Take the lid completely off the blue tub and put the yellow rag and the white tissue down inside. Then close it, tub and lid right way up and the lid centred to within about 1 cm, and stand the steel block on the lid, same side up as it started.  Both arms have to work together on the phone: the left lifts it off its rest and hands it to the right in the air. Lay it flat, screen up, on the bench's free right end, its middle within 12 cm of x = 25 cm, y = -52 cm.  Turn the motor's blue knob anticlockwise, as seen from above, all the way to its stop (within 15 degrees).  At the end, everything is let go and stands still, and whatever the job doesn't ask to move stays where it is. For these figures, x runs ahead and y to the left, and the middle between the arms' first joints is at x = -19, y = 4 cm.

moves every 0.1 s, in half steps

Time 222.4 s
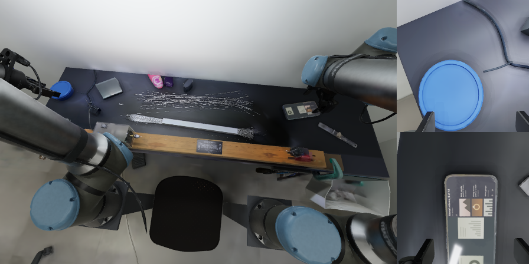C568 R621654344500600500516500401087 L347652360519593531586499449087

L645510581492502503500
L671512582494502503500
L695510579496502502500
L716510570497500504500
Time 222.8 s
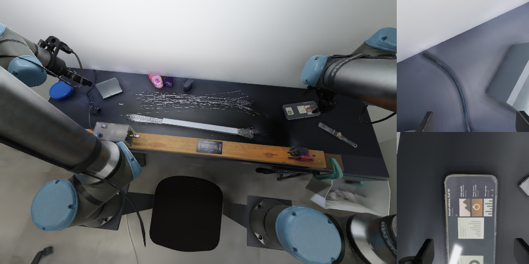C568 R621654344500600500516500401087 L378653375517595527585499448087

L732510554
L742508537500500502500
L748506516504500501500
L747504496
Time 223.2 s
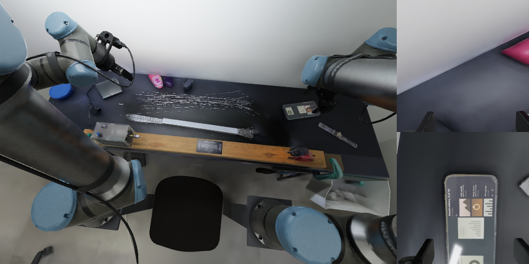C568 R621654344500600500516500401087 L422654381516595528585501448087

L739502475506500499500
L725500458506500497500
L705500445507500495500
L682498439505498493500
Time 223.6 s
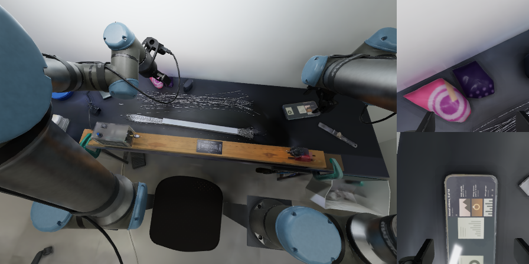C568 R621654344500600500516500401087 L462653374517593532586502448087

L655498437505500493500
L626498442503500494500
L591500453
L553502469502498498500
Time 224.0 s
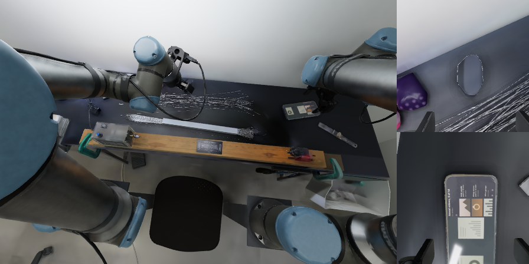C568 R621654344500600500516500401087 L484653365520592534586500448087

L522502485
L505502495
hold
hold
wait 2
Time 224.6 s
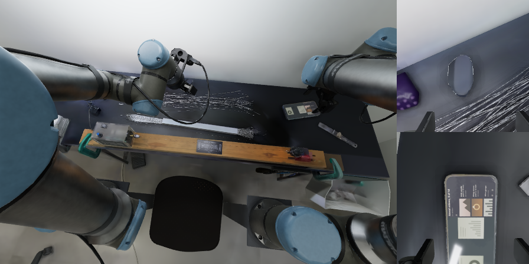C568 R621654344500600500516500401087 L486653363520591535586500449087

L499504512500502500484
L503506524500504500484
L504506534500504500485
L503504524
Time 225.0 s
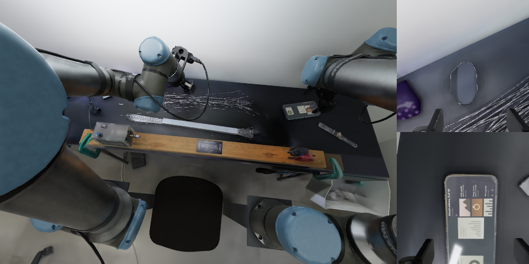C568 R621654344500600500516500401087 L486654367521591535585500448071

L503504524500502500485
L503506526500502498485
L504508532500504498486
L503506522
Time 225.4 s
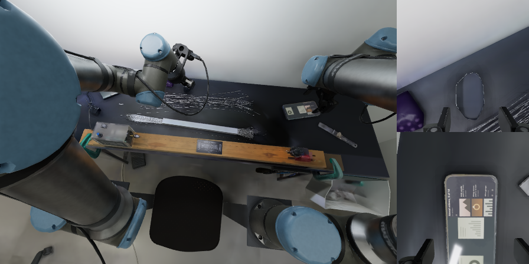C568 R621654344500600500516500401087 L487655372522591534584500446056

L504512516
L506520513
L508526515
L508524515
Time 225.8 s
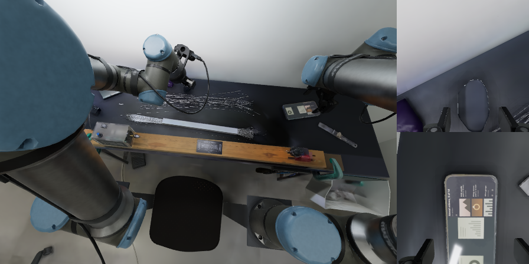C568 R621654344500600500516500401087 L488658374522591534584500446056

L506524513
L506522513
L505512507
L505508505
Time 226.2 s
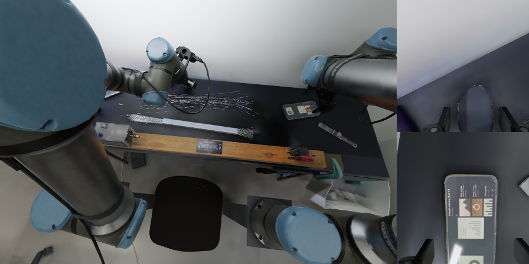C568 R621654344500600500516500401087 L489662376522591534584500446056

L502508504
L503508506
L502506504
L502500502500500500460
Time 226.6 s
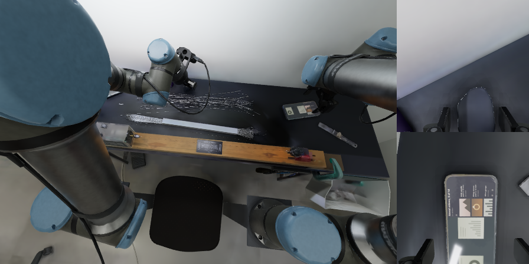C568 R621654344500600500516500401087 L489663377522591534584500446056

L502498502500500500460
L500494502500500500460
L500490502502500500460
L500486502502500500463
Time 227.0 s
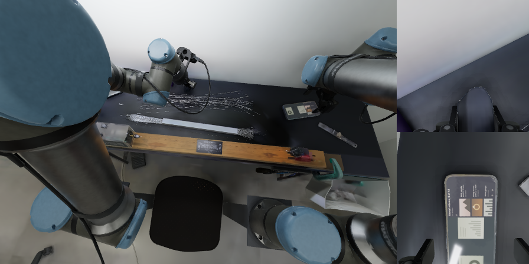C568 R621654344500600500516500401087 L489663377522592534584500446037

L500484502502500500463
L500476502500500500463
L500468502
L500460504
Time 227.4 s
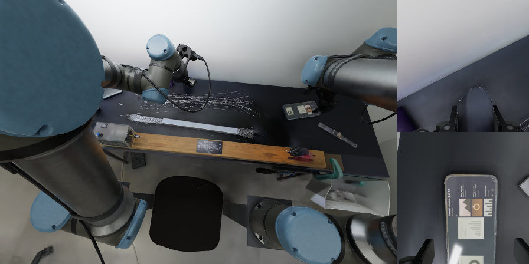C568 R621654344500600500516500401087 L489660376522592533584499446037

L502464502
L502476504
L500488502
L500494504
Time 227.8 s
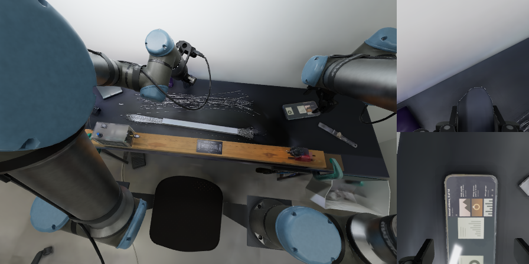C568 R621654344500600500516500401087 L489656377522592533584500446037

L500496502
L500496502
L500496502
L500496502
L500496502
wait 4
L482496504500498500490
L431488514500492500490
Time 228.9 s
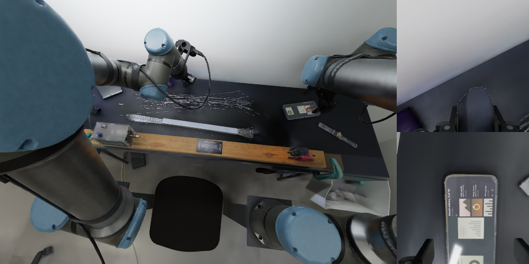C568 R621654344500600500516500401087 L487655377522591534585500447037

L364476521500482500490
L303468520500474500490
L269464508500470500490
L257464489498468500490
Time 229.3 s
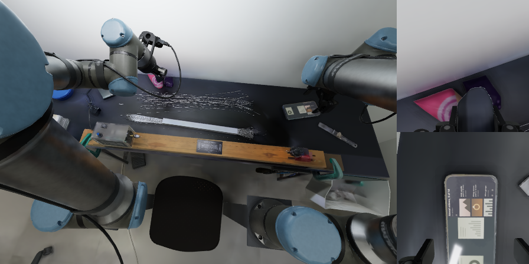C568 R621654344500600500516500401087 L452649381516591537592500461037

L268468468498468500490
L299474456500470500490
L345484454500476500490
L403492468500484500490
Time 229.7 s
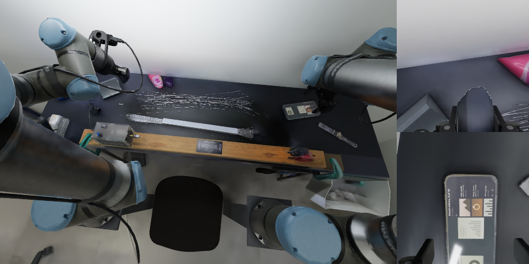C568 R621654344500600500516500401087 L417644374509591540597500477037

L460498483500492500490
L493502493
hold
hold
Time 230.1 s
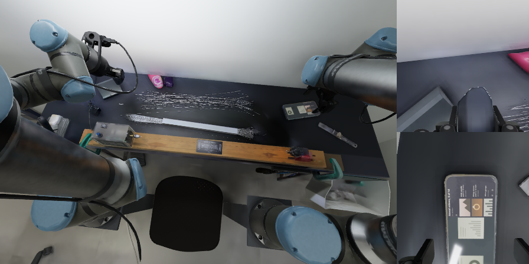C568 R621654344500600500516500401087 L414644373508591540598500480037

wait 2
L482502504498498500490
L429504515498490500490
L354506524498480500490
L287510520500470500490
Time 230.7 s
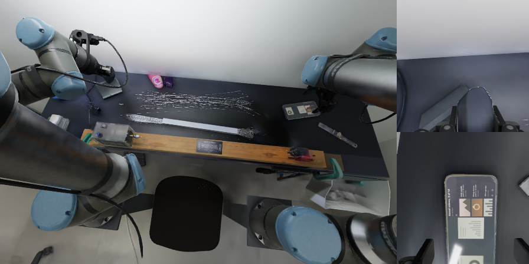C568 R621654344500600500516500401087 L398645375505591540599500488037

L247512505500466500490
L234516480500464498490
L250516462500466498490
L293516453500470500490
